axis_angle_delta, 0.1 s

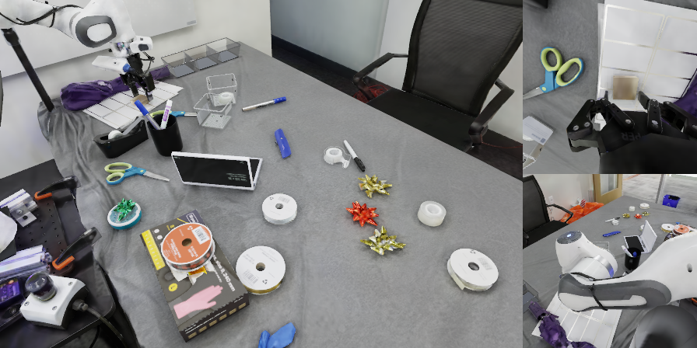R 517 446 27, 2 0 -100, -41 91 -1, 70. Camera 270 -721 611, 39 63 -67, 82 -57 -6

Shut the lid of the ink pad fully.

position: -0.8 -0.2 2.3; rotation: -0.14 0.99 -0.07 1.2; gripper: 7.0
